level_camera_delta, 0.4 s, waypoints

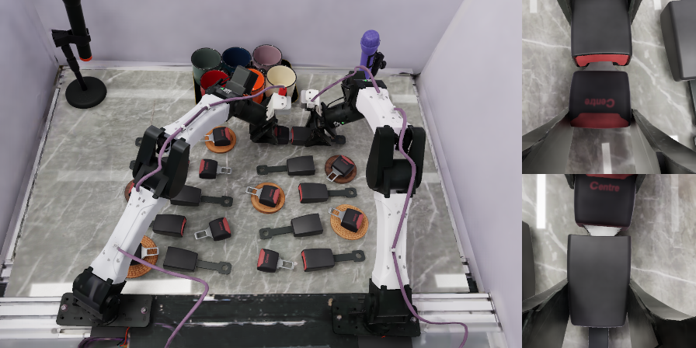R 190 924 655, -78 62 1, -1 -3 100, 49. L 100 924 659, 84 54 -4, -4 0 -100, 51. Camera 963, 5 87 49, 100 -6 0

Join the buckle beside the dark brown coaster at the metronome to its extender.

R503515498497499501525 L495512499498498504529
